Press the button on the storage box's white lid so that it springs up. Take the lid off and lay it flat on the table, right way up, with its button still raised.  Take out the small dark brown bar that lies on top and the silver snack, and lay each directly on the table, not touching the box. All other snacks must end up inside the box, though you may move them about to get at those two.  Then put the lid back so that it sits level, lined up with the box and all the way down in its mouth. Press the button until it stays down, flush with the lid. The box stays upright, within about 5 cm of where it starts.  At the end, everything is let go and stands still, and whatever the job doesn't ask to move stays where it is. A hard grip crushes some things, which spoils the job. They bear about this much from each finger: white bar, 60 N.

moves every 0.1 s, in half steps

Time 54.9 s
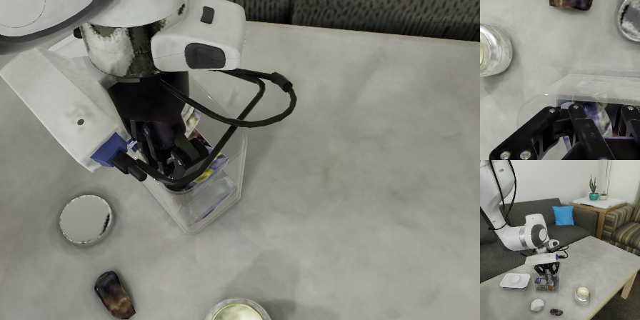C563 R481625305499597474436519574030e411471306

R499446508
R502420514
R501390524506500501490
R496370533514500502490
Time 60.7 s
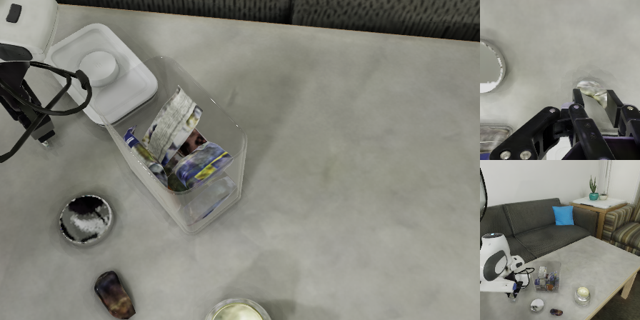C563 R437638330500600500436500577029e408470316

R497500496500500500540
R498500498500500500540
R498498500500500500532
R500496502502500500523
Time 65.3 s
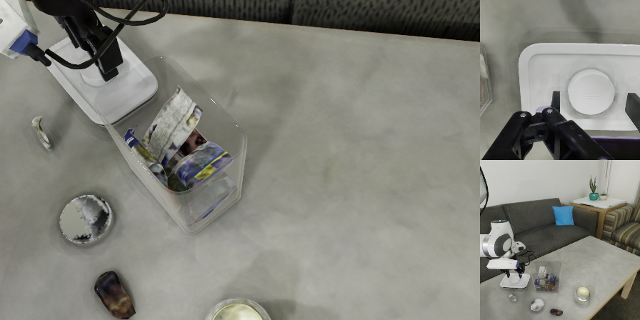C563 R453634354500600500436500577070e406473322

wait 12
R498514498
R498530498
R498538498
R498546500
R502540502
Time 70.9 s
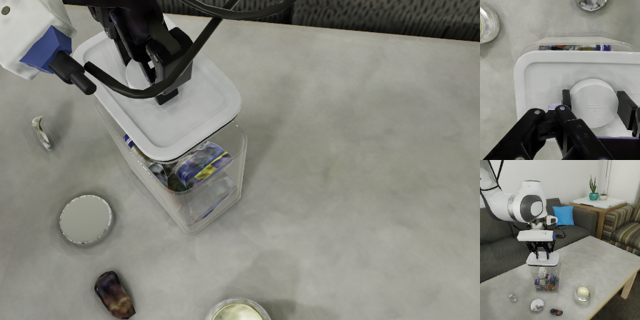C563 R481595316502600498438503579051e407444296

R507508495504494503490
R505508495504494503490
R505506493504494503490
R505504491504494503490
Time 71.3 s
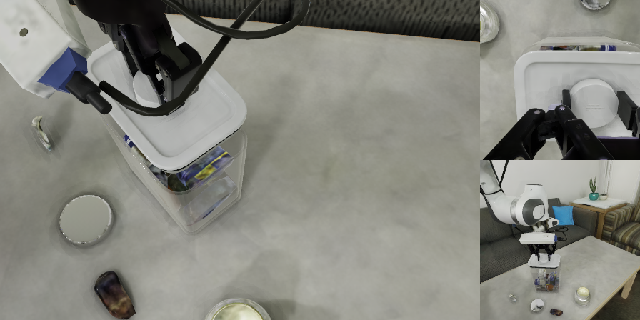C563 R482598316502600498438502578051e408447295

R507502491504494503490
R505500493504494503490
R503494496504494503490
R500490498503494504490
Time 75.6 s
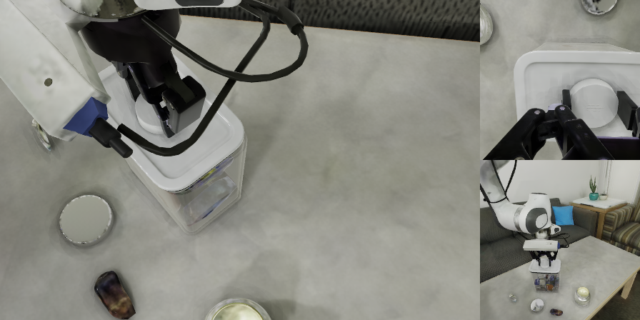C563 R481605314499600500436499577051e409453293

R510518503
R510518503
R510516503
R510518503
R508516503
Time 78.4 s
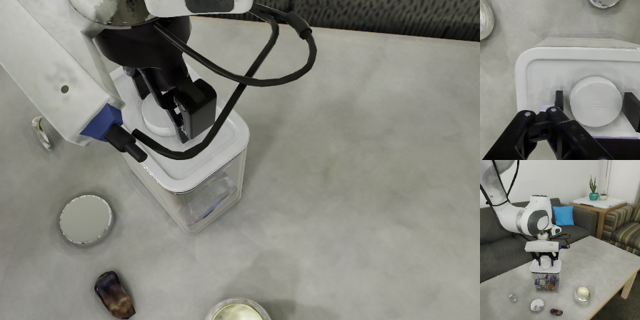C563 R484606315501600500436501576064e410455293

R492444501
R484454500
R478466499
R475478497
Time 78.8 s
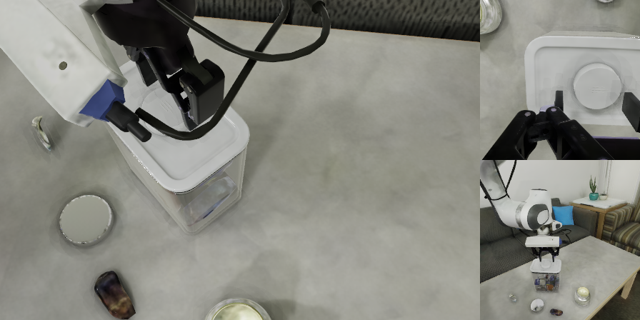C563 R486602315503600500435502576064e409452293

R475486497499502506500
R475492497499502506460
R477492497499502506460
R482494498501502504460
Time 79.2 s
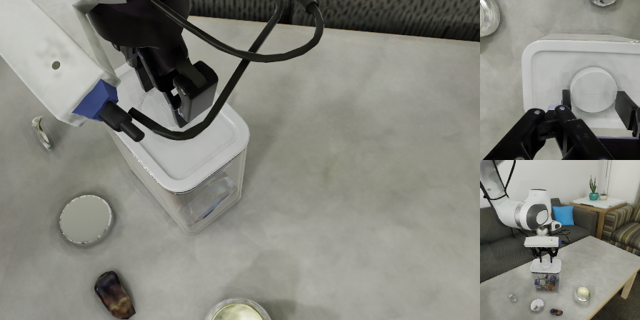C563 R484602315502600500435501576046e409451293

R486494498501502504460
R488494498501502504461
R490494497501502504471
R490494497501502504481
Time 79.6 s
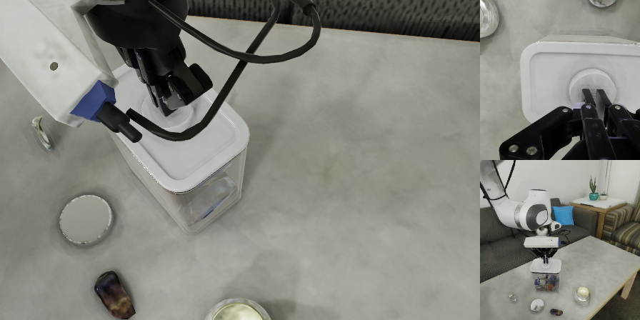C563 R484602315501600500435501576006e409451293

R490494497501502504492
R490494497
R492494499
R494494501
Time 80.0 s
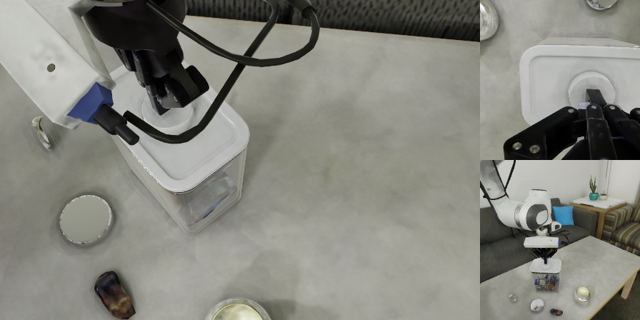C563 R483602314500600500435500576002e409451293

R496494501
R498496500
hold
hold
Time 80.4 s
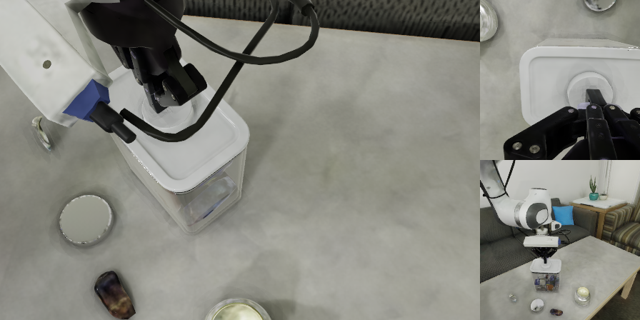C563 R483601314500600500436500576002e409450293

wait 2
R503506504
R505512505
R507516505
R507522505
R509528505
R509530505
R511534505
R515536504
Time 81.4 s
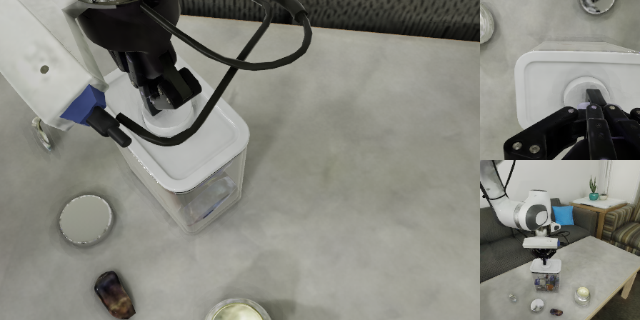C563 R481603315498600500436499576002e409451293

R517536504
R519536504
R519540504
R519542504
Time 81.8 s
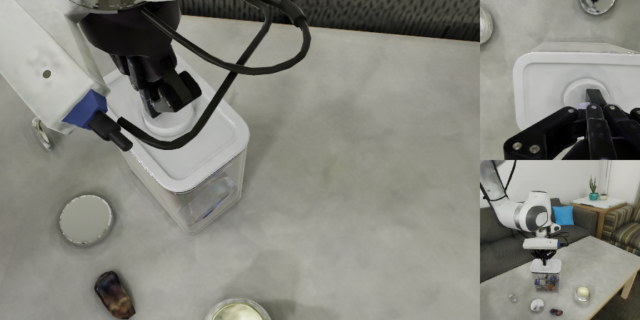C563 R481604315498600500436499576002e409452293

R519548504
R519552504
R519550504
R519552504
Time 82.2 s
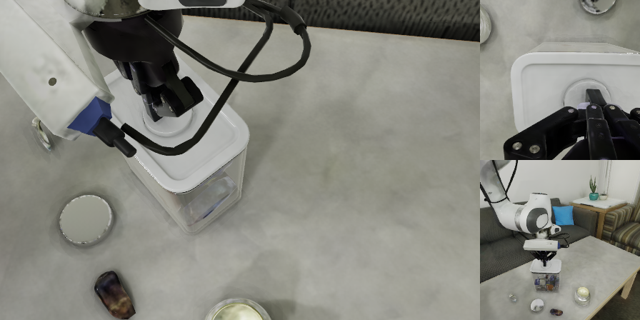C563 R481606315498600500436499577002e410453292

R517554504
R517554504
R517556504
R517558504
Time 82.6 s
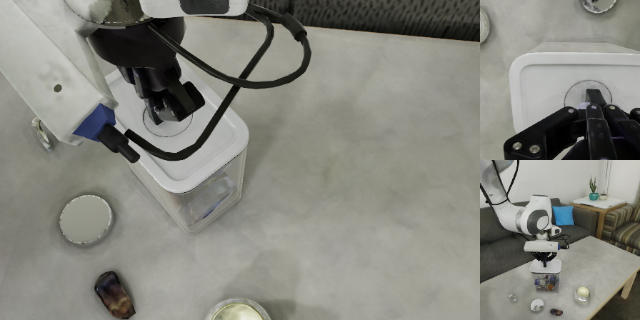C563 R482607315498600500436498577002e410455292

R500500500500500500498
hold
hold
hold
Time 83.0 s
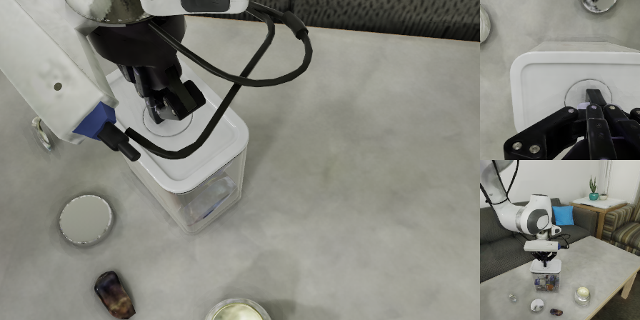C563 R482606315498600500436498577002e410454292

R498486500
R498468500
R498436500
R500410500
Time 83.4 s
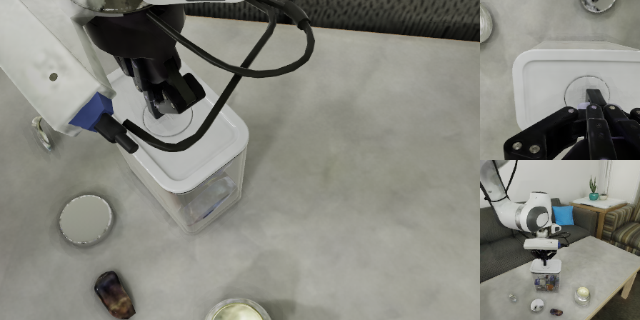C563 R482604315498600500436499577002e409453292

R498400498500500500540
R494400499500500500540
R490432497500500502540
R488462500500500502540
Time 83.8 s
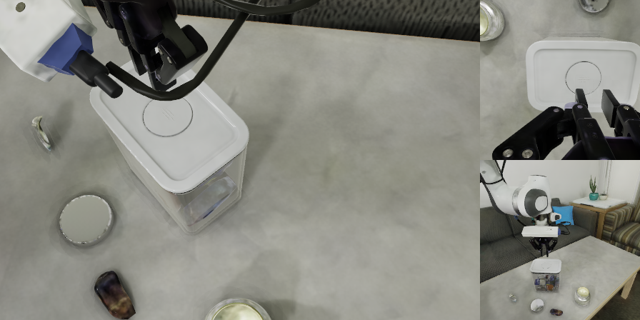C563 R483590315498600500436499577028e406442291

R490486499502500502540
R494500501502500500540
R498502500502500500540
R502500502502500500535
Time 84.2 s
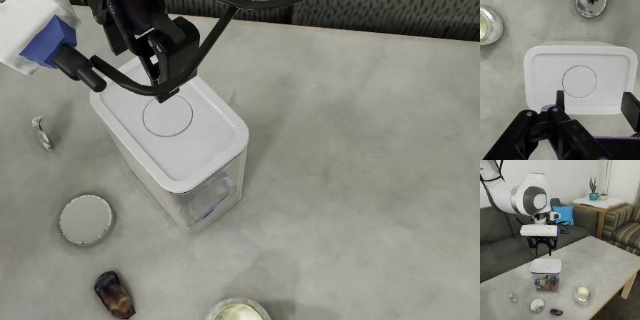C563 R481589314497600500436499577062e405440291

R506498503502500498526
R506498503502500498516
R506498501502500498506
R506500501
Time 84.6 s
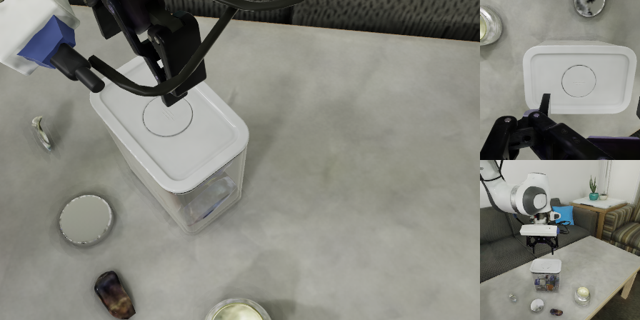C563 R481589315497600500437498577088e405440291

R506500501
R506500501
R504500501
hold
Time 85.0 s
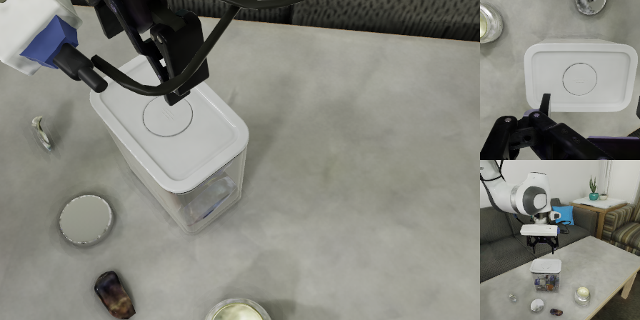C563 R482589315498600501436498577087e405440291

hold
hold
hold
hold
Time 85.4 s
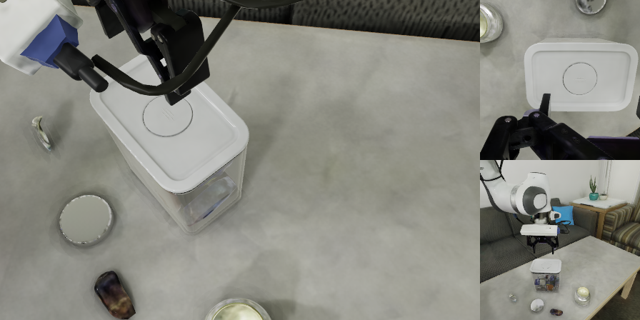C563 R482589315498600501436498577087e405440291

hold
hold
hold
hold
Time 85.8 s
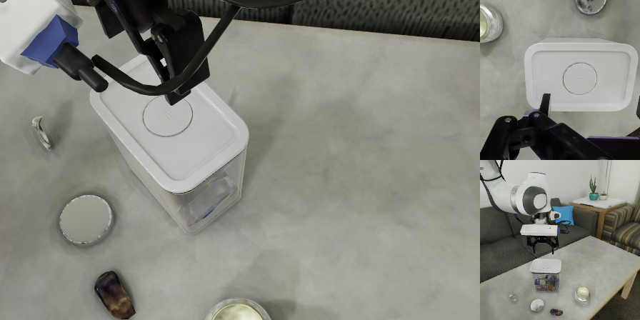C563 R482589315498600501436498577087e405440291

hold
hold
hold
hold
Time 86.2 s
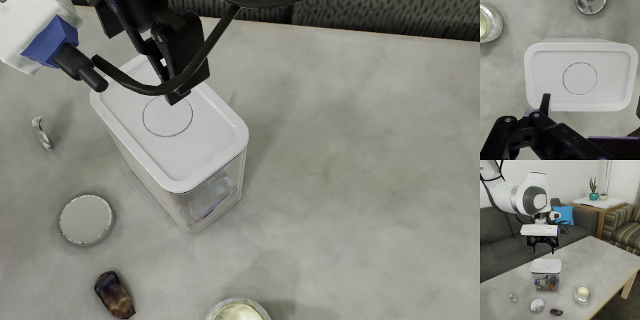C563 R482589315498600501436498577087e405440291

done
